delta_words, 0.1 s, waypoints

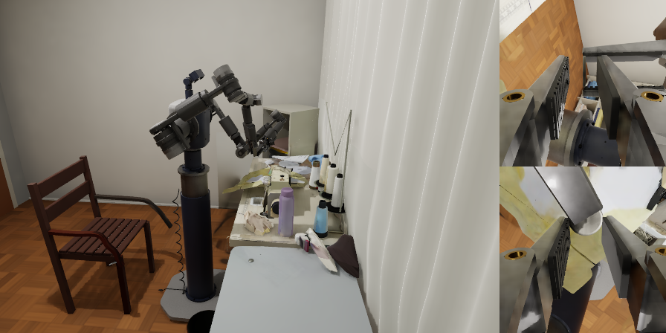R 22 580 1821, 15 95 29, 48 19 -86, 24. L 46 584 1842, -51 38 -77, -20 -93 -32, 21. Camera 849, 0 34 94, 100 0 0

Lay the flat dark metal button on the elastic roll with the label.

R right 0 tipaway 0 close 6 L left 2 down 2 near 2 tipaway 0 open 1
